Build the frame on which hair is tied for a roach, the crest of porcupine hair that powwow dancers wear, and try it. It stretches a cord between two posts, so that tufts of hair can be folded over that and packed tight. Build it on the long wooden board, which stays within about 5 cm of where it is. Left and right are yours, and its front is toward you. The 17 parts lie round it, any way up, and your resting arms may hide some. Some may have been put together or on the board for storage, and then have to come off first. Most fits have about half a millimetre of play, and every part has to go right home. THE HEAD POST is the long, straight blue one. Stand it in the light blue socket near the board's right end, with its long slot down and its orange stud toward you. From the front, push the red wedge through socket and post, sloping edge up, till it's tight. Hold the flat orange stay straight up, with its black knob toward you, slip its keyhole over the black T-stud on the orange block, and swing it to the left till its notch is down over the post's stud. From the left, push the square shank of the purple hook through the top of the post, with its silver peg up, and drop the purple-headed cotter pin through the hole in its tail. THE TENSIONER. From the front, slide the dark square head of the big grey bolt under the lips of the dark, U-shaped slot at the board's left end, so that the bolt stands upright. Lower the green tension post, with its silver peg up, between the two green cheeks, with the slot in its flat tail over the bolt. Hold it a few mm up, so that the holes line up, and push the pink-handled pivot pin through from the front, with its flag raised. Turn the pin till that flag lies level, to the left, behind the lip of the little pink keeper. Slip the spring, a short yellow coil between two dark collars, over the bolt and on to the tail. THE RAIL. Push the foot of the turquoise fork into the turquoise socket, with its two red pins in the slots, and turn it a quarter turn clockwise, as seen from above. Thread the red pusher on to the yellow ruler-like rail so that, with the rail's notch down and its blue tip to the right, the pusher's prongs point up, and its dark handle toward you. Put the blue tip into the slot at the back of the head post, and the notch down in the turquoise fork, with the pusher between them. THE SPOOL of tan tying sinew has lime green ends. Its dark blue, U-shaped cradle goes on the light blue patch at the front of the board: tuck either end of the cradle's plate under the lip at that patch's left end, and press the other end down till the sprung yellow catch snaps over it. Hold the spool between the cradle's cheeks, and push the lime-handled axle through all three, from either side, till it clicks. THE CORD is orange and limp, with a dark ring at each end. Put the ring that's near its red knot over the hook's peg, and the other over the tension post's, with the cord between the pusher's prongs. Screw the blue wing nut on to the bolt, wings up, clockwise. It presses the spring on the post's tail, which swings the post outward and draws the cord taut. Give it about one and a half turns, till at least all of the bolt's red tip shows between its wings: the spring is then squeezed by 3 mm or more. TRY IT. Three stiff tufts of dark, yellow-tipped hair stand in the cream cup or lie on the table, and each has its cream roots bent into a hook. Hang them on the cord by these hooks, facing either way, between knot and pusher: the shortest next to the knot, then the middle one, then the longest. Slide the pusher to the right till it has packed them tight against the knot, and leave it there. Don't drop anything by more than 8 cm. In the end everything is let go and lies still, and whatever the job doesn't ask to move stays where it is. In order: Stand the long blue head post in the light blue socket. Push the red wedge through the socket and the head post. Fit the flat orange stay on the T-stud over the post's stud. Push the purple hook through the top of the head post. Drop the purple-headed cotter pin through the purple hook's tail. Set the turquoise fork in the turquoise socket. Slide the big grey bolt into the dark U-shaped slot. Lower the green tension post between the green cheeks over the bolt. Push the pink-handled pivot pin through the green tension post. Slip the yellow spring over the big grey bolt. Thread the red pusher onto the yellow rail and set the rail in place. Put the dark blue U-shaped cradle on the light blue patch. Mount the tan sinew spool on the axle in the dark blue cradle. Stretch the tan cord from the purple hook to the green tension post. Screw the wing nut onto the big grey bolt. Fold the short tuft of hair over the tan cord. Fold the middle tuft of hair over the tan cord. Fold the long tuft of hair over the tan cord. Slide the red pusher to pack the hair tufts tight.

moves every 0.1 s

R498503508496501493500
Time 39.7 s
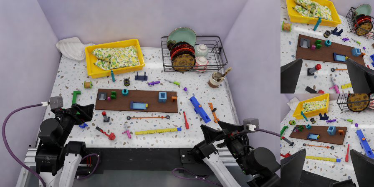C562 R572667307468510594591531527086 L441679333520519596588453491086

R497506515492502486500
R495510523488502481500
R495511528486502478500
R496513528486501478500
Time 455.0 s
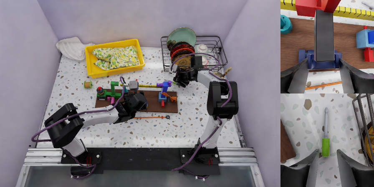C562 R561734399448575541533474591034 L501723360518557580597476495056

R501516501497504498500
R501515501497504498500
R500517500496503498500
R501517499495503498500
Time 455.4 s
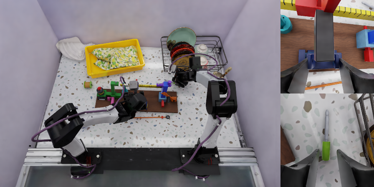C562 R559736399448575540533474591034 L501723360518557580597476495056

R502515499496504498500
R504510500497504498500
R505507501498504498500
R505506501498504498500
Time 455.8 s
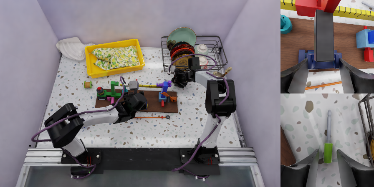C562 R559738399448575539533475591034 L501723360518557580597476495056

R505507500498504498500
R504506500498504499500
R503505500498503499500
R502504499
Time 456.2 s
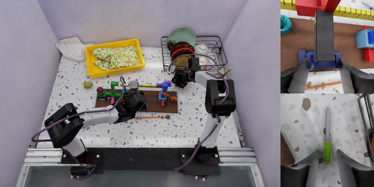C562 R560739399450577540536476590034 L501723360518557580597476495056

R501502499
hold
R500501499500499500471
R500501499500499500471
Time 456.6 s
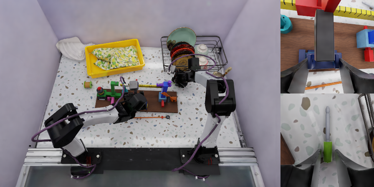C562 R560739399450577540536477590021 L501723360518557580597476495056

R500500499500499500480
R500500499500499500490
R500500499500499500490
R500500499500499500490
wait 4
L501500500501500501490
L503501501501500503490
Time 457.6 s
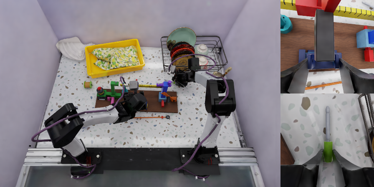C562 R560739400450577540536476590016 L501723360518557580597476495056

L504502501501500503490
L506503501502500503490
L505502502
L505500502
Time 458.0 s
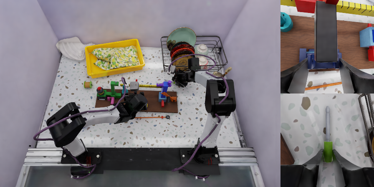C562 R560739400450577540536476590016 L501726360517558580597478496056

L504497503
L504496503
L505496503
L505496503
L505496503
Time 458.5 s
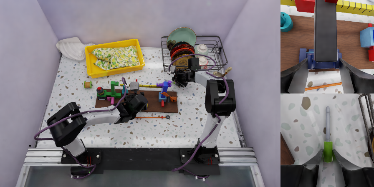C562 R560739399450577540536476590016 L501726360516558580598479496056

L504496503
L504496503
L504496502
L503497502
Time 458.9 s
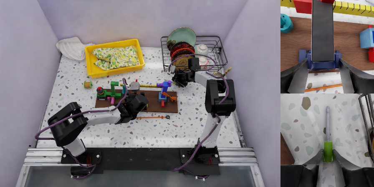C562 R560739399450577540536476590016 L501726360515556581598479496056

L503496501
L503496501
L502497501
hold
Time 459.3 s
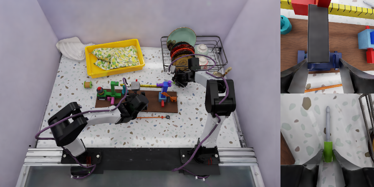C562 R560739399450577540536477590016 L502725360516556581598479496056

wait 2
L500502500
L500503500
L500505499
L500507499
L499507499
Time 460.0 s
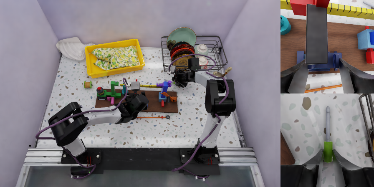C562 R560739399450577540536477590016 L502725361516556582597478495056

L499507498
L498506498
L498506497
L497506497
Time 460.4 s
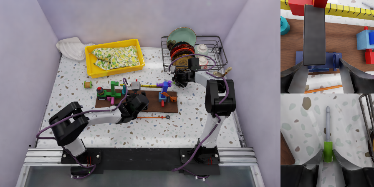C562 R560739399450577540536477590016 L503725361517555582597478495056

L497506497
L496506498
L496506498
L496506498
L496506498
L496506498
L497504498
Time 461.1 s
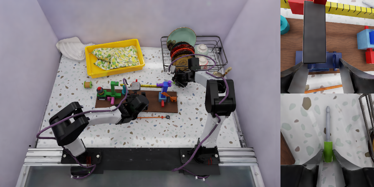C562 R560739399450577540536477590016 L503726361517555582597478495056

L497504498
L498504498
L498504498
L498504498
L498504497
L499504497
L499504497
L499504497
L498504498
L498503498
L498501498
L498499498
L498497498
L497496499
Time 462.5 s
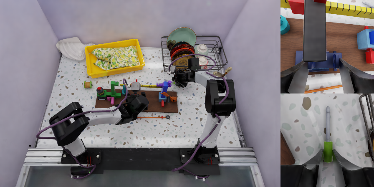C562 R560739399450577540536477590016 L502726360516555582597478495056

L497495499499500501490
L498493502
L498493502
L498493501
L498493501
L499492501
L499492501
L499492501
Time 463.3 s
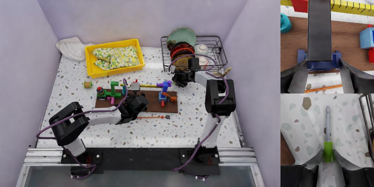C562 R560739399450577540536477590016 L502726360516556581598479496056

L500492501
L501492501
L503493501
L504494502
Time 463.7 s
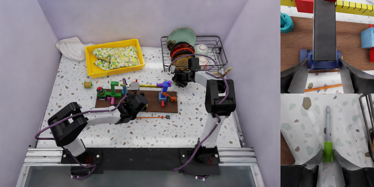C562 R560739399450577540536477590016 L501726360515557581598480496056

L504494502
L504494502
L503494502
L503494502
L503494502
L503494502
L503495502
L502495503
L502495503
L502496503
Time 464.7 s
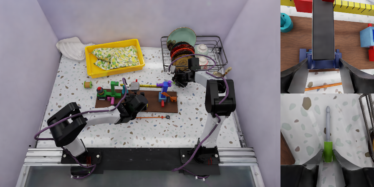C562 R560739399450577540536477590016 L501725360516557580598479495056

L502496503
L502498503
L501499503
L501499503
L501499503
L501499503
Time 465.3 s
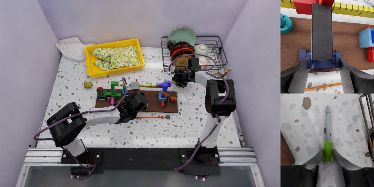C562 R560739399450577540536477590016 L501725360516557581598479495056

L501500503
hold
hold
L500502500
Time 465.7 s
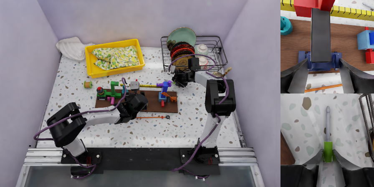C562 R560739399450577540536477590016 L501724361516555582597478496056

L500503499
L500503499
L501504498
L501504498
L502505497498501501490
L503505496
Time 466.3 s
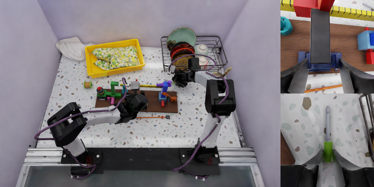C562 R560739399450577540536477590016 L502724361516555582597478496056

L503504496
L502505495
L500505496
L499505496
L499505496
L499505496
L499505496
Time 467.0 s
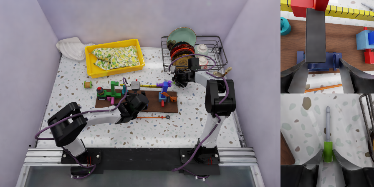C562 R560739399450577540536477590016 L502724361516555582597478495056

L499505497
L500504497
L500503498
L500502499
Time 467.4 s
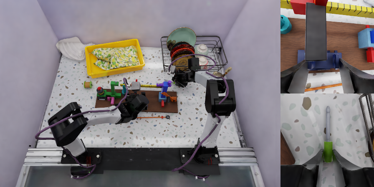C562 R560739399450577540536477590016 L502725360516556581598479495056

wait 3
L501498501502499499490
L501496503504498499490
L501498502504498499490
L500501502503498499490
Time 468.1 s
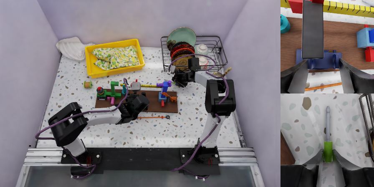C562 R560739399450577540536477590016 L503725360516556581598479495056

L498501502503498499490
L497502502503498500490
L496501502503498500490
L495502502502498501490
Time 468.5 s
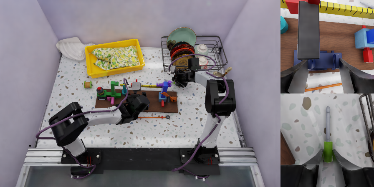C562 R560739399450577540536477590016 L504724360517555582597477495056

L494502501502498501490
L494503501502498501490
L494503501502498501490
L495503500
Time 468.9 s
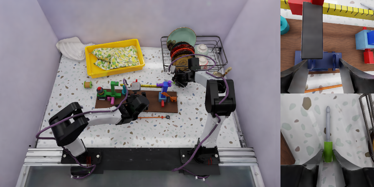C562 R560739399450577540536477590016 L503725360516554583597477496056

L496502500
hold
hold
hold
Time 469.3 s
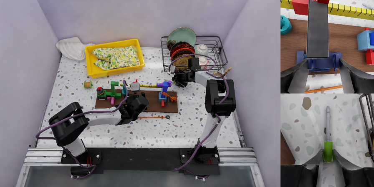C562 R560739399450577540536477590016 L502725360515553583597478496056

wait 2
L499500499498501501490
L498501499497501501490
L498500499497501501490
L499500499497501500490
L501499498497502500490
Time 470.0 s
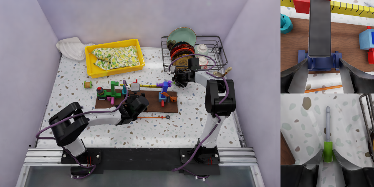C562 R560739399450577540536477590016 L502726360514554583598479497056

L502498499498502499490
L503498499498502499490
L503497500
L503497500
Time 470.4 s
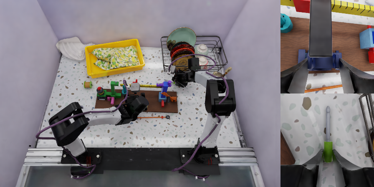C562 R560739399450577540536477590016 L501726360515555582598479496056

L503497499
L503496499
L503496499
L503496499
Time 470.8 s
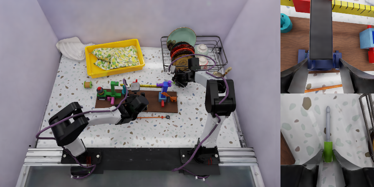C562 R560739399450577540536477590016 L501726360515556582598479496056

L502497499
L502497499
L501498500
hold
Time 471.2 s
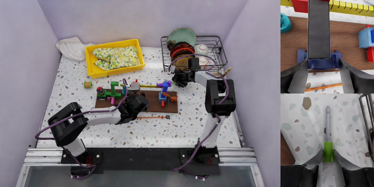C562 R560739399450577540536477590016 L502726360516556581598478496056

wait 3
L501497502
L501495502
L501497502
L501498502
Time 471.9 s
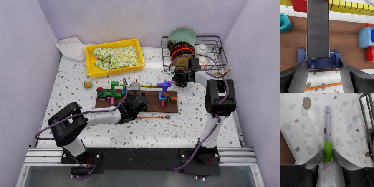C562 R560739399450577540536477590016 L502726359516557581598479495056

L502498503
L501498503
L501498503
L501498503
L502498503
L502498503
L502498503
L501498503
L501498503
L501499502
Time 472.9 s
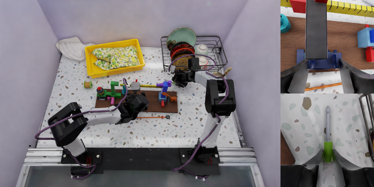C562 R560739399450577540536477590016 L502725360517556581597478495056

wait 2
L498501501
L498502501
L498502500
L498504500
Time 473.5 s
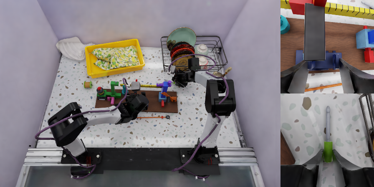C562 R560739399450577540536477590016 L503724360517555582597477495056

L499506501
L498508501
L498510500
L497508499
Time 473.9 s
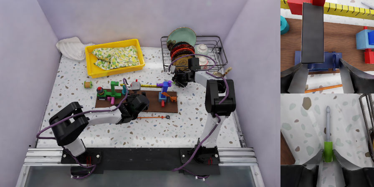C562 R560739399450577540536477590016 L503725361517555582597477495056

L497507498
L496508498
L495508497
L495508497
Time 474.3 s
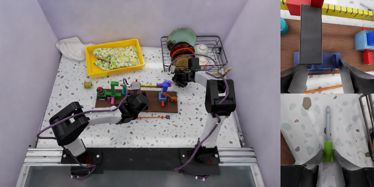C562 R560739399450577540536477590016 L504725361517554582597476495056

L495508497
L495508497499500503490
L495508497
L495508497
L495507497
L496505498
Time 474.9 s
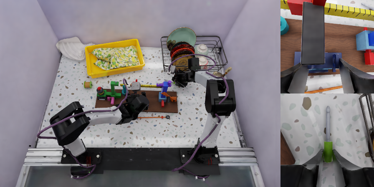C562 R560739399450577540536477590016 L503725361517554583597477496056

L496505497
L496505497
L496505497
L497505497
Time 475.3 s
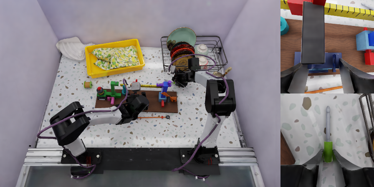C562 R560739399450577540536477590016 L503725361517554583597477496056

L497505497
L497505497
L497505497
L497505497
L497505497
L497502498
L497499499
L498497498
L498495498
L498496498
L498496497
L499496498
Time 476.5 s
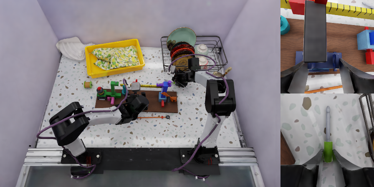C562 R560739399450577540536477591016 L503726361516554582597478496056

L499496498
L499496499
L500496499
L500495499
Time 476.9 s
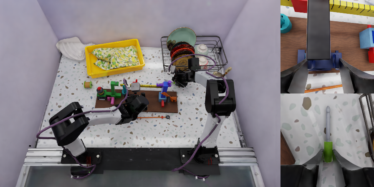C562 R560739399450577540536477591016 L502726360515556582598480496056

L502494500
L504493501
L503493501
L504493501
L504493501
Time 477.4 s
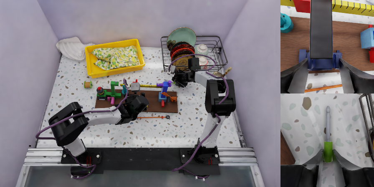C562 R560739399450577540536477591016 L501726360514556582598480496056

L505494501
L505495502
L505495502
L504498502499501498490
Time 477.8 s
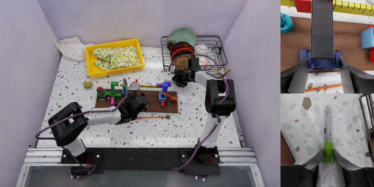C562 R560739399450577540536477591016 L501726360514556581598480496056

L504500501
L503502501498501499490
L503505500
L503506500498501499490
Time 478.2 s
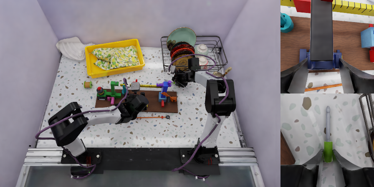C562 R560739399450577540536477591016 L501726360515557581598481496056

L502508500497501500490
L501508501
L500508502
L499509502499501501490
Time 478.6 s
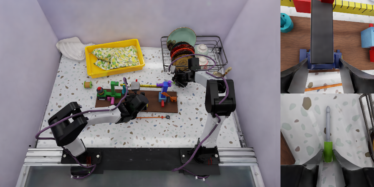C562 R560739399450577540536477591016 L501726360515558580598480496056

L497509503500501502490
L495508502501501503490
L493508502501501504490
L491509501502500505490
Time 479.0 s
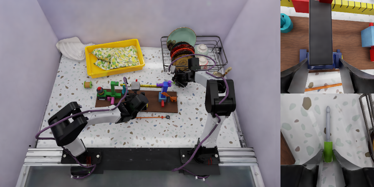C562 R560739399450577540536477591016 L501726360515558580598481495056

L489510500502500506490
L488510500502500505490
L488510500502500505490
L488510500502499505490
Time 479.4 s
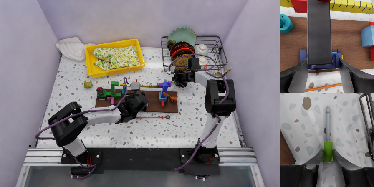C562 R560739399450577540536477591016 L501726360516558580598482494056

L489509500502499505490
L489509500502499505490
L489508500501498504490
L490507500500498504490
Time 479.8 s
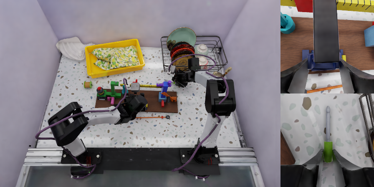C562 R560739399450577540536477591016 L500727360515557581598484493056

L494505500500499503490
L494505499500499503490
L494504499500499503490
L494504500499499503490
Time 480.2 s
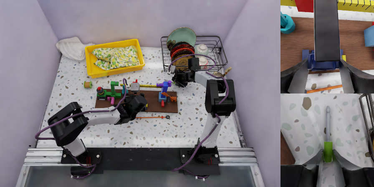C562 R560739399450577540536477591016 L500727360515557581598483493056

L495504500499499503490
L495504500
L495504500
L496504500
L495504500
L496504500
L496504500
L496503500
L496503500
L496503500
L496503500
L493504500499497507490
L490505500499495512490
L493505500499496515490
